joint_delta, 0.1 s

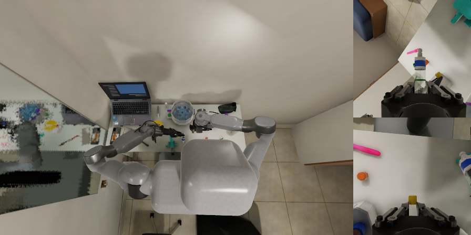R joints 11 52 -75 101 -28 20 -64, 380 -67 73, 0 9 -100, -5 99 9, 17. L joints 28 -31 42 -101 107 -24 -32, 326 20 153, -2 -89 -47, 66 34 -67, 24. Camera 29 41 1296, 36 2 -93, 2 -100 -2

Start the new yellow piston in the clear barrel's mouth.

R510439512582441484549483 L499501499501499499500476
